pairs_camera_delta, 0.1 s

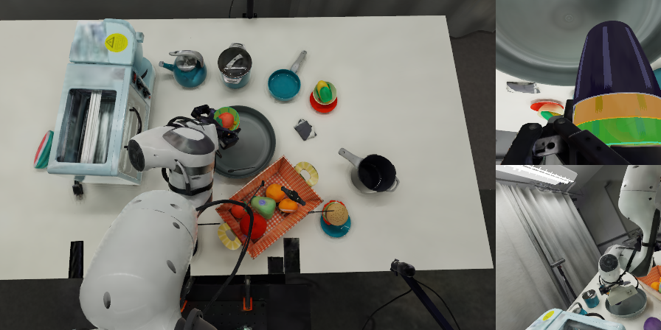R -56 -132 848, 52 -33 79, -67 -73 13, 79. Camera 920, 1 -20 -98

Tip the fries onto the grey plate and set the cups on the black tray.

position x=+1 y=+7 z=-10 rotation rx=-0.9 ry=+0.1 rz=+0.4 grip=-40
